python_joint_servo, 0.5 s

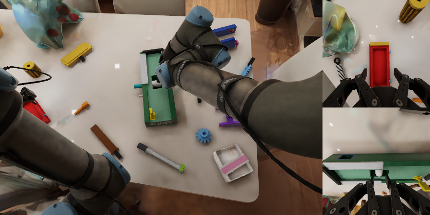R joints -50 -127 -88 -41 116 118, 572 155 79, -12 46 -88, -97 -26 0, 39. L joints -27 -104 -121 -37 89 10, 364 699 57, 11 14 -98, 78 -62 0, 84. Camera 84 12 758, 45 15 -88, 16 -98 -8
right.servo_j([-0.870, -2.208, -1.531, -0.724, 2.030, 2.062])
right.gripper.move(0.039)
left.servo_j([-0.478, -1.808, -2.107, -0.644, 1.558, 0.182])
left.gripper.move(0.084)

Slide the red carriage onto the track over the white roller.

left.servo_j([-0.480, -1.870, -2.118, -0.571, 1.559, 0.180])
left.gripper.move(0.087)
